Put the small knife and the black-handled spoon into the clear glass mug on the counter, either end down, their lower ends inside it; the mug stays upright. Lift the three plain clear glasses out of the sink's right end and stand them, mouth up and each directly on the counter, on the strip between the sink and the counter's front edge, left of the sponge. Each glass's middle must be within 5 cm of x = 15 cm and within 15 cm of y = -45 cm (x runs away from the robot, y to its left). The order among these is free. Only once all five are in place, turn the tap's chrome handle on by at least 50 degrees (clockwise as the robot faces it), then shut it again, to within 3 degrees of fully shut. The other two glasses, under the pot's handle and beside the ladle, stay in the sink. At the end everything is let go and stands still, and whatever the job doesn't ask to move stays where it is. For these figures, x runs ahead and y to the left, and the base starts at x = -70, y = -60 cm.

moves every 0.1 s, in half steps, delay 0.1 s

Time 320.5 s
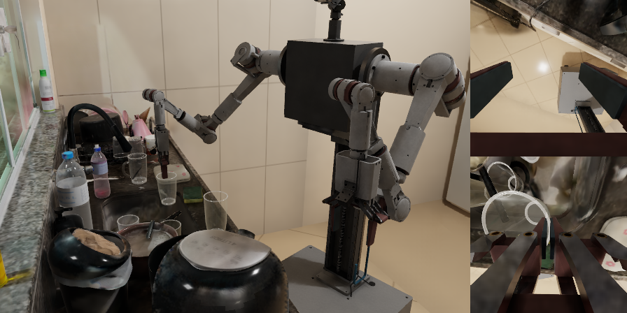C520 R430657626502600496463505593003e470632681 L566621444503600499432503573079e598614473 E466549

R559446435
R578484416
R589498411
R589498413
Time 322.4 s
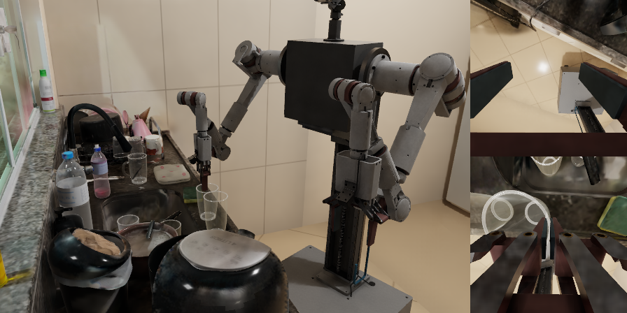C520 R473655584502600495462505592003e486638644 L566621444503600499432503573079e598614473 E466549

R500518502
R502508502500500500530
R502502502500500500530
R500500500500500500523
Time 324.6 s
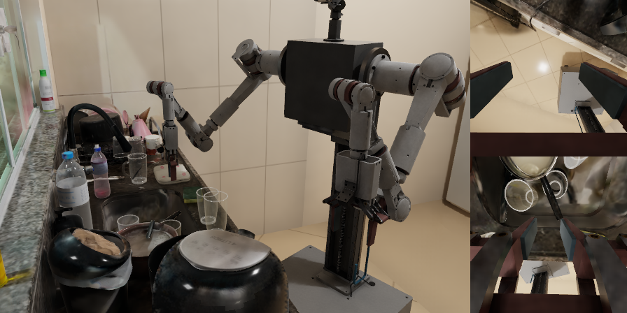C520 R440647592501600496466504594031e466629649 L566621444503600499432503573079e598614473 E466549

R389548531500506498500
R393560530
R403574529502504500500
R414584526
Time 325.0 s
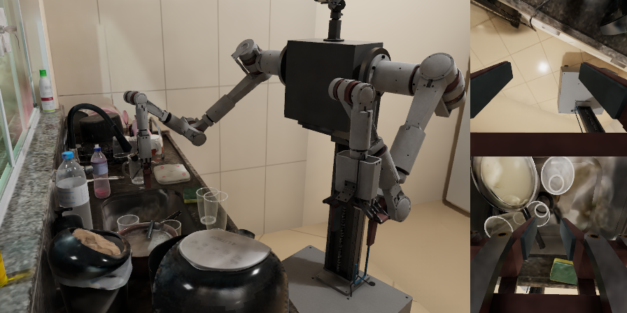C520 R415658598501600495468505595031e460626658 L566621444503600499432503573079e598614473 E466549

R422590524
R426592522
R447568517500502498500
R466546511
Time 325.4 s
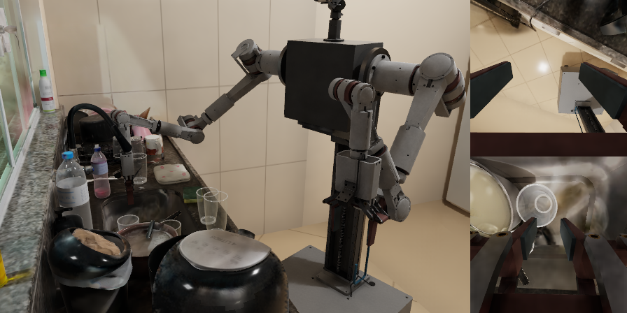C520 R398677602501600495470505595031e458625662 L566621444503600499432503573079e598614473 E466549

R483522506
R497504504
hold
hold
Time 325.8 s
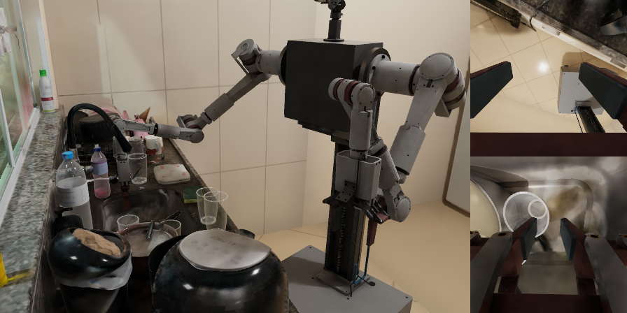C520 R395682604501600495470505595031e458625662 L566621444503600499432503573079e598614473 E466549

R500518498
R498538498500502500500
R500550498
R502556498
R504546499
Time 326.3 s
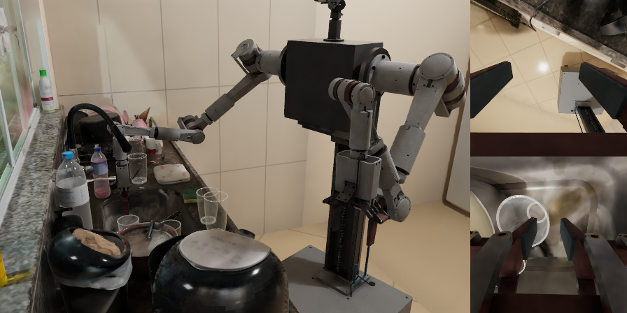C520 R394689603501600495471505596031e459626662 L566621444503600499432503573079e598614473 E466549

R504534499
R502516498500500500469
R502504500500500500469
R500500500500500500481
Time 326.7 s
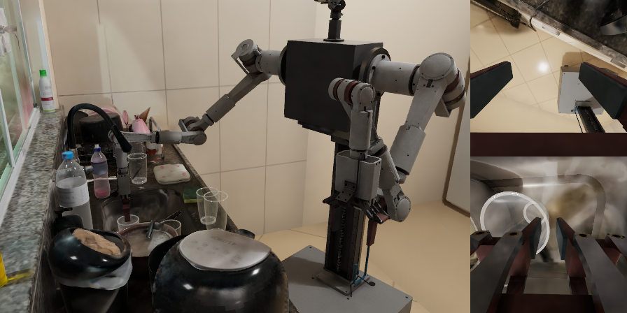C520 R394695603501600495471505596013e460627662 L566621444503600499432503573079e598614473 E466549

hold
hold
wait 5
R500480500
R500460500
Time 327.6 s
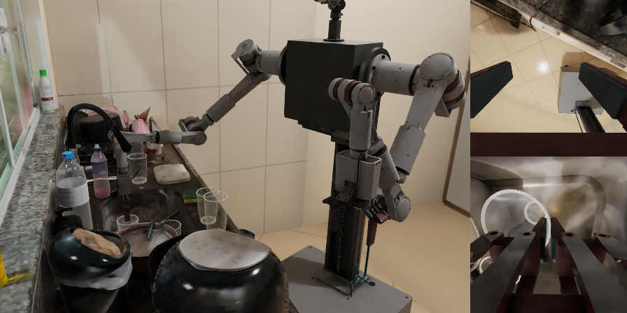C520 R394695603501600495471505596005e460627662 L566621444503600499432503573079e598614473 E466549

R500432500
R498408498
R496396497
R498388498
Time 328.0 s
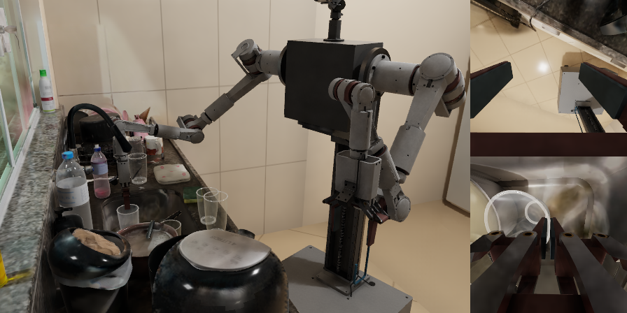C520 R395680603501600496471504596002e457625661 L566621444503600499432503573079e598614473 E466549

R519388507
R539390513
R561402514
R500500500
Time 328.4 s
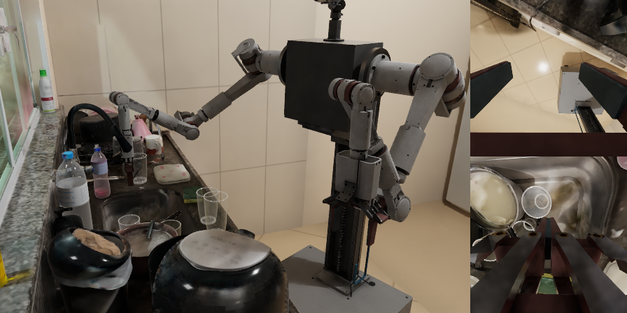C520 R402656605501600496471504596000e453621661 L566621444503600499432503573079e598614473 E466549

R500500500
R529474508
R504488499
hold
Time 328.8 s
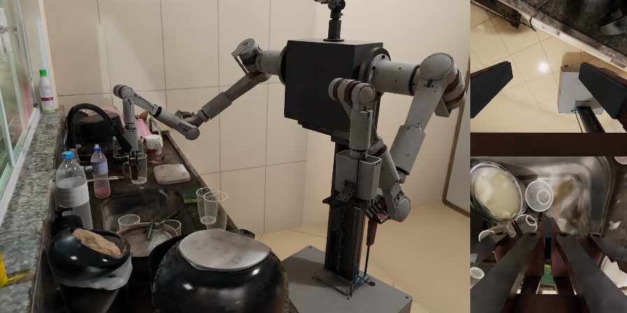C520 R404653605501600495471505595000e453621661 L566621444503600499432503573079e598614473 E466549

hold
R494520499500502498514
R488542498500504498508
R484564500500506500515
R480578499500506500508
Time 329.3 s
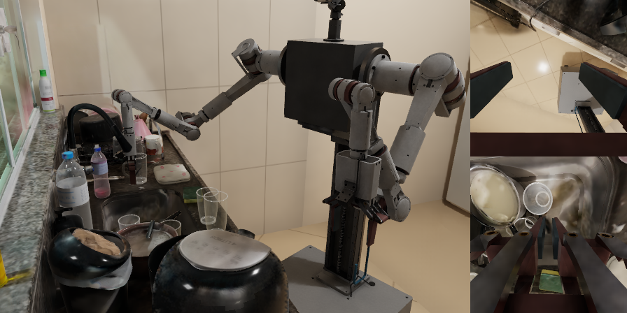C520 R402659605501600495473505596009e454622662 L566621444503600499432503573079e598614473 E466549

R482582500502506498516
R480580499500506498512
R486564498500506498513
R490550501500504500508
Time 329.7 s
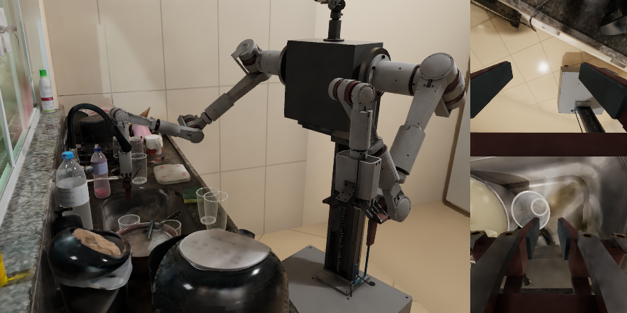C520 R397676605501600495478505597026e458625663 L566621444503600499432503573079e598614473 E466549

R494526499500502500505
R502506502
hold
hold
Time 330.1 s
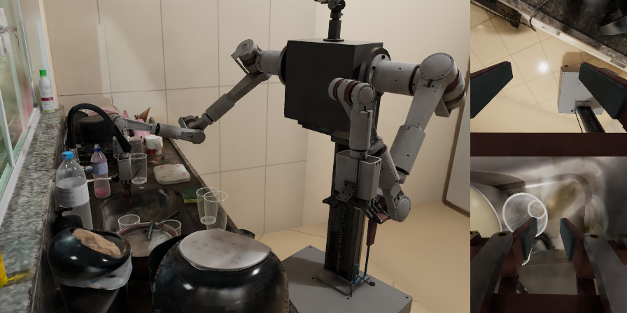C520 R396681605501600495480505598031e459626663 L566621444503600499432503573079e598614473 E466549

R501520496
R501540492500498502500
R503552494
R504560499
R504550499
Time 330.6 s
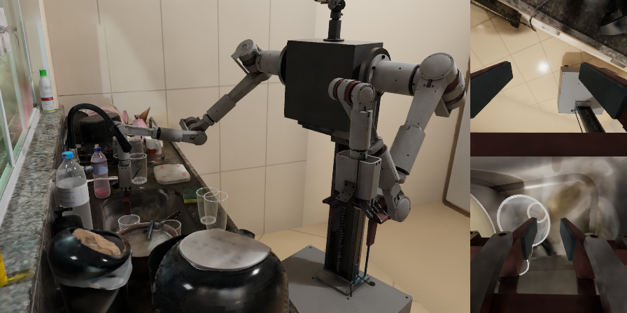C520 R395689603500600494479505598031e461628662 L566621444503600499432503573079e598614473 E466549

R504538499
R502518498500498500469
R502504500500498500469
R500500502500500500481
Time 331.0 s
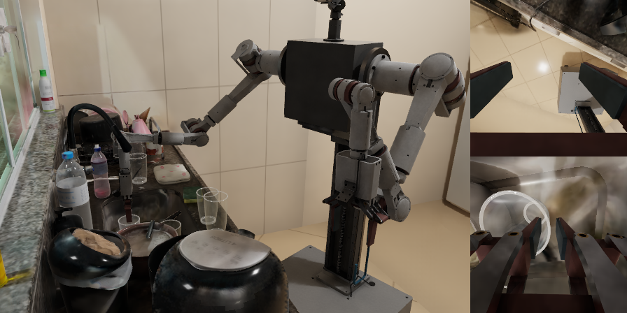C520 R396696603500600495479505598012e462629662 L566621444503600499432503573079e598614473 E466549

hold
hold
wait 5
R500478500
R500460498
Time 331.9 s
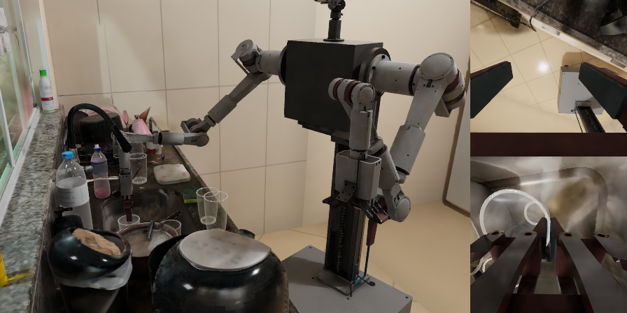C520 R396696603500600495478505597004e462629662 L566621444503600499432503573079e598614473 E466549

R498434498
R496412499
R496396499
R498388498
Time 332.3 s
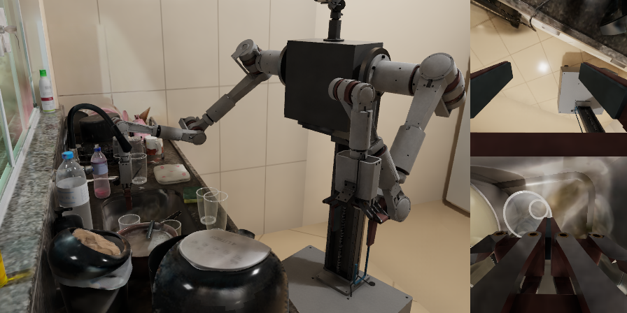C520 R397681604501600496478504597000e459626662 L566621444503600499432503573079e598614473 E466549

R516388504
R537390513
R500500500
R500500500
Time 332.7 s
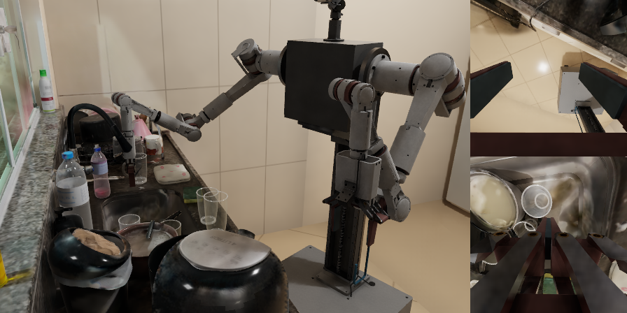C520 R400661604500600495479505598000e455623661 L566621444503600499432503573079e598614473 E466549

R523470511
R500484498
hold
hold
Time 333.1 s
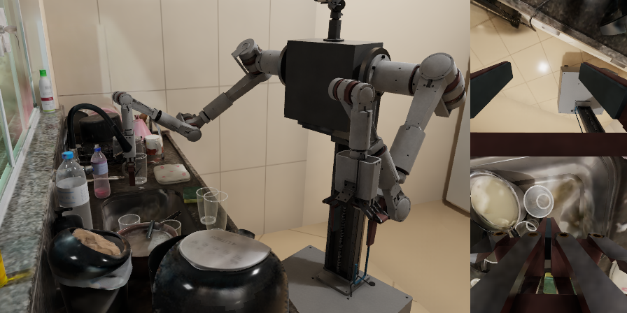C520 R402659605500600495478505597000e455623661 L566621444503600499432503573079e598614473 E466549

R498516502500508498514
R496532501500514498508
R495550503500522500515
R498564502500528500509
R499568504500530498517
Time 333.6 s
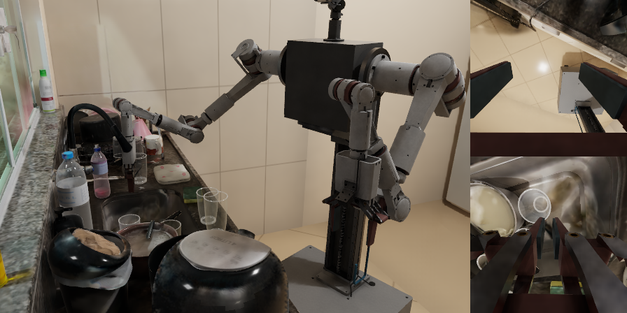C520 R400667605500600495492505600013e458625662 L566621444503600499432503573079e598614473 E466549

R497568504500530498512
R500554502500522498512
R500538500500514498507
R500518500500508500505
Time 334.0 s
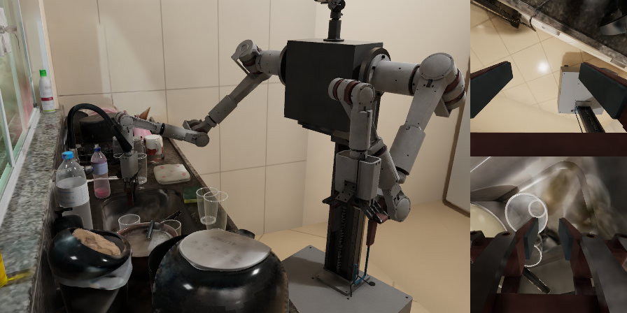C520 R399680606500600495512505599029e463629662 L566621444503600499432503573079e598614473 E466549

hold
hold
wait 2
R501520494
R499540490
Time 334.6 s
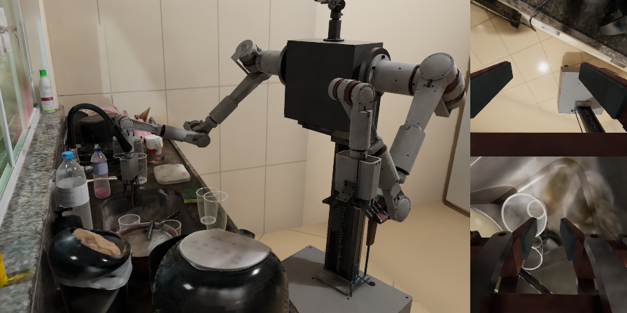C520 R399682606499600495514505599031e464630661 L566621444503600499432503573079e598614473 E466549

R501550492500498500500
R503556496
R504548499
R502538498
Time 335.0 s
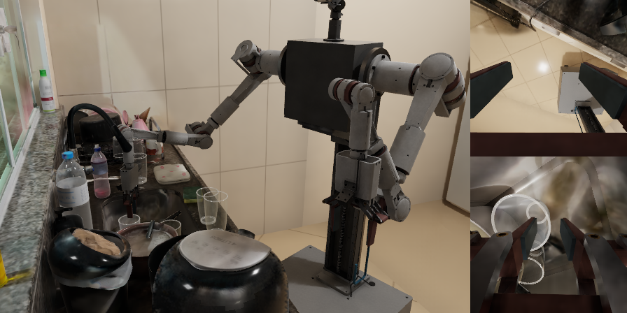C520 R399693604499600494514506599031e467631661 L566621444503600499432503573079e598614473 E466549

R500532498
R502530498
R502516500500500500469
R502504500500500500469
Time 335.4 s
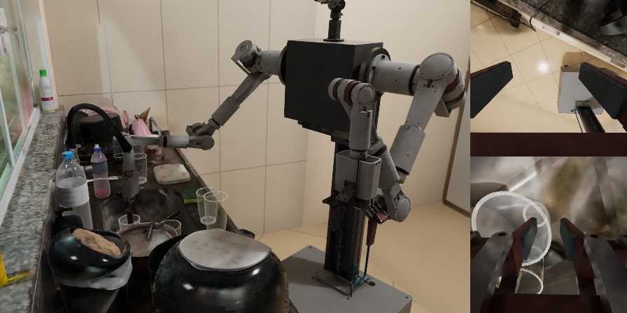C520 R399699604499600494514506599026e468632661 L566621444503600499432503573079e598614473 E466549

R500500500500500500481
hold
hold
hold
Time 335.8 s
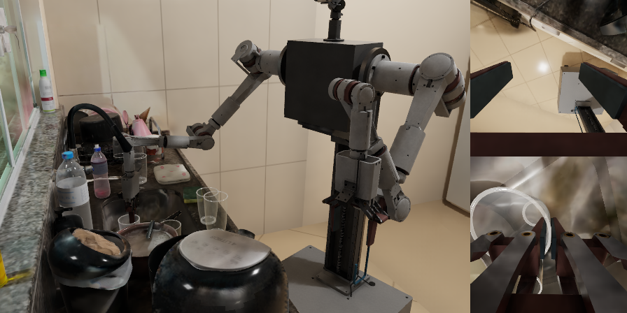C520 R399700604499600494513506599005e468632661 L566621444503600499432503573079e598614473 E466549

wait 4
R500490500
R500478500
R500476500
R498478500
R498486500
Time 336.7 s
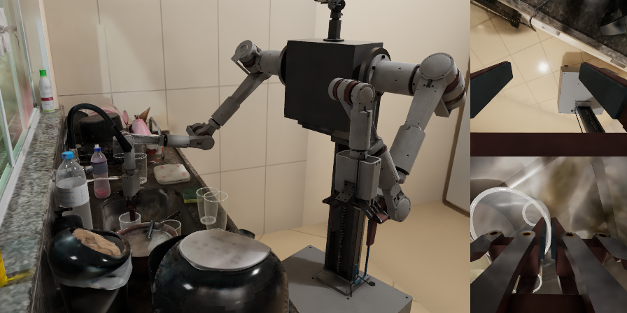C520 R400697604499600495513505599005e468632661 L566621444503600499432503573079e598614473 E466549

R498496500
hold
hold
R500480500
R500460500
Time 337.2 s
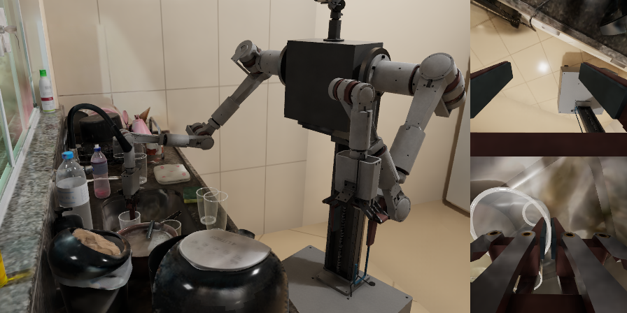C520 R400695604499600495513505599005e468632661 L566621444503600499432503573079e598614473 E466549

R498442498
R498432498
R498426500
R498422500
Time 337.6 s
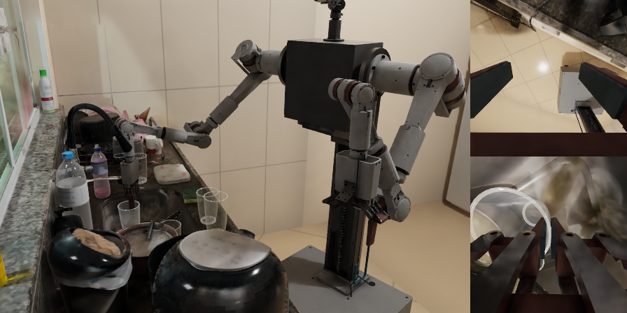C520 R400683604499600496513505599005e465630660 L566621444503600499432503573079e598614473 E466549

R506422501
R516422504
R527424510
R535428513
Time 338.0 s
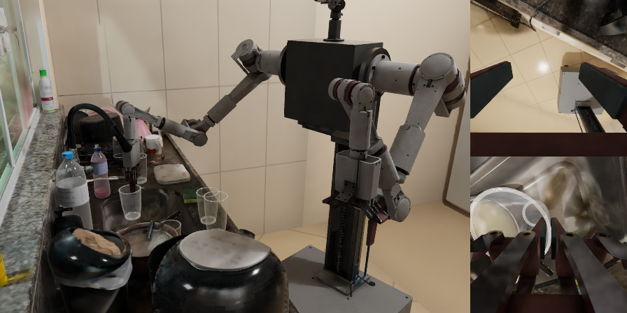C520 R404666605499600495514505599005e461627659 L566621444503600499432503573079e598614473 E466549

R547434512
R557438512
R574462506
R591482500
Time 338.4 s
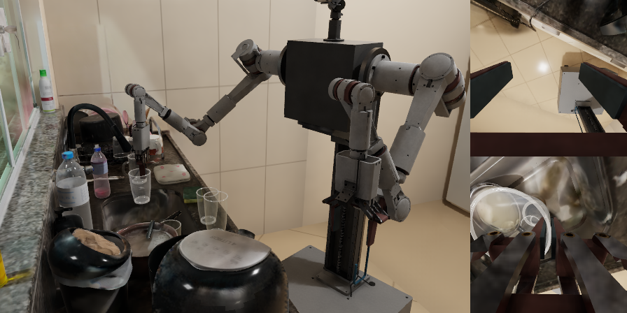C520 R415652608499600495514505599005e462628659 L566621444503600499432503573079e598614473 E466549

R599494499
R599498498
R601502498
R601502498
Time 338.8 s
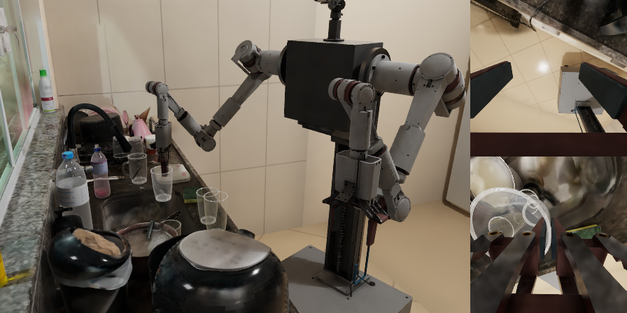C520 R436650608498600495514505599005e471634658 L566621444503600499432503573079e598614473 E466549

R601500498
R601500498
R599506499
R595510499
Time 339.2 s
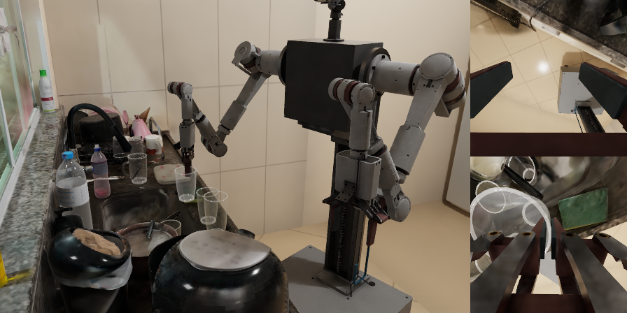C520 R458650607499600494514506599005e483639657 L566621444503600499432503573079e598614473 E466549

R559526498
R525540497
R510524503
R506506503
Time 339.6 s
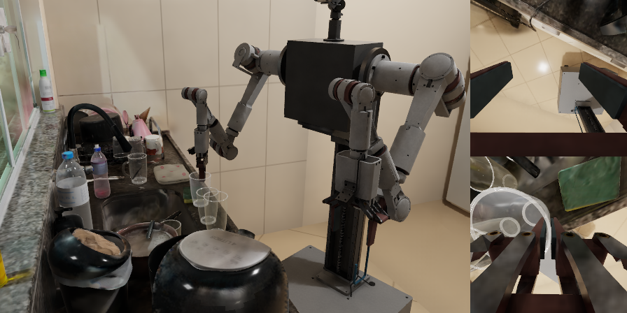C520 R470656607499600494513506599005e493643659 L566621444503600499432503573079e598614473 E466549

hold
hold
R498516500
R498532502502500500496
R501528504
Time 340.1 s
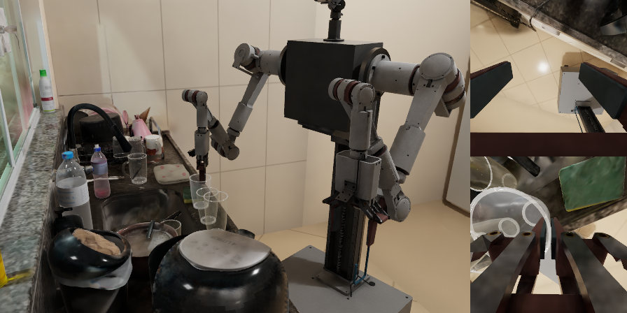C520 R469658607499600494513506599005e495644661 L566621444503600499432503573079e598614473 E466549

R502520502
R500510500500500500528
R500502500500500500528
R500500500500500500522
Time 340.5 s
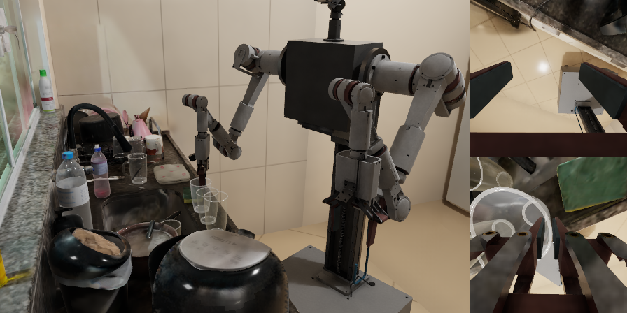C520 R469662607499600495514505599019e497645664 L566621444503600499432503573079e598614473 E466549

R500500500500500500505
hold
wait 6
R500478500
R500454500
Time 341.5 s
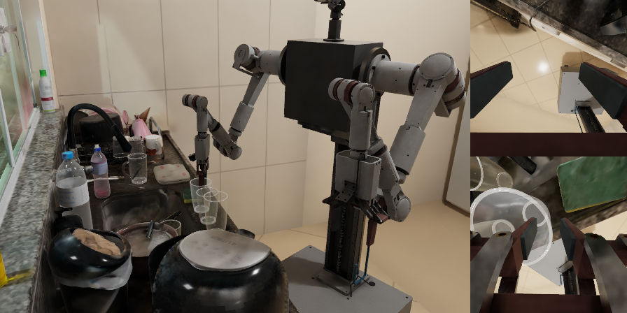C520 R469661608499600495514505599031e496644663 L566621444503600499432503573079e598614473 E466549

R497430495
R495412493500502502500
R478432455496522499500
R461458418494542497500
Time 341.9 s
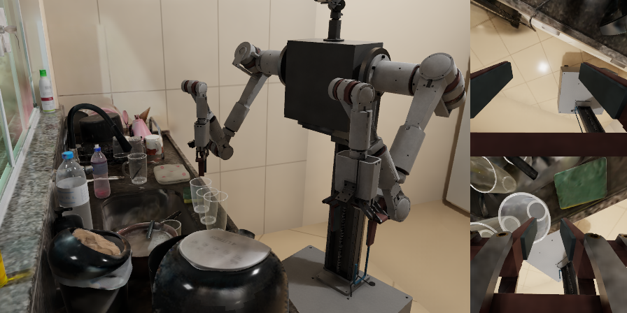C520 R469647606499600496518504598031e488640651 L566621444503600499432503573079e598614473 E466549

R459478404495546493500
R456490397495548493500
R457494399495550493500e502470428
R458496397495548493500e504468428
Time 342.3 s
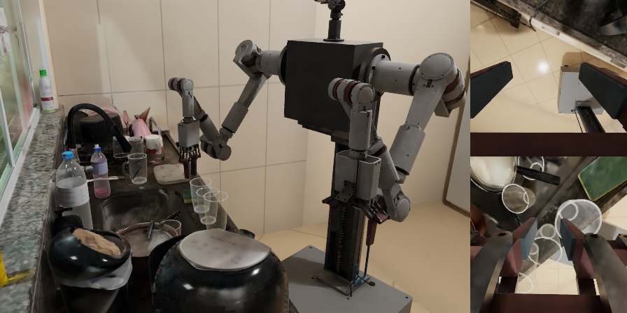C520 R459643586501600492553506585031e486634632 L566621444503600499432503573079e598614473 E466549

R454498397495548493500
R456500395495548493500
R456500393495548493500
R456500393495548493500
